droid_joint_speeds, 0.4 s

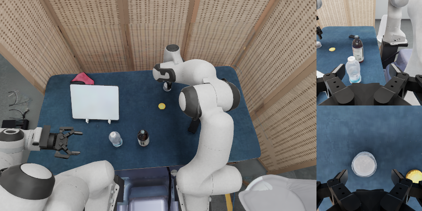R joints 1 35 10 -103 -8 137 58, 644 -132 82, 0 1 -100, -100 -4 0, 85. L joints 18 -25 45 -158 -20 86 102, 179 318 260, 4 -91 -42, -100 -5 0, 85. Camera -82 -31 1149, 46 -3 -89, -2 -100 2

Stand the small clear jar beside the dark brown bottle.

[0.00, 0.07, -0.01, 0.10, 0.00, -0.03, -0.02, 0.00, 0.00, 0.00, 0.00, 0.00, 0.00, 0.00, 0.00, 0.00]
